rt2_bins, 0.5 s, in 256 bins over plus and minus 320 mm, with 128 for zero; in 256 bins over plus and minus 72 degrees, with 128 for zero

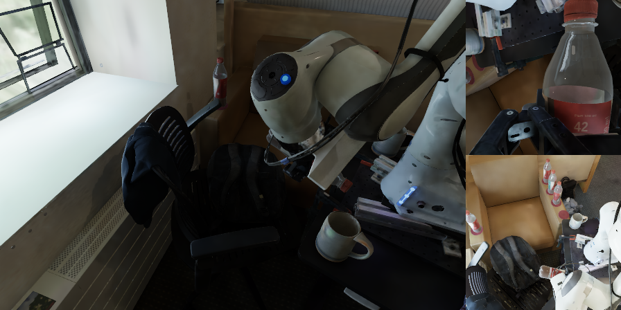R 221 178 158, -14 -57 -81, 24 77 -59, 63. Camera 119 683 588, 43 -63 -65, -82 -57 1

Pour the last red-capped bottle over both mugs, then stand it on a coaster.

0 153 62 125 124 181 128 191
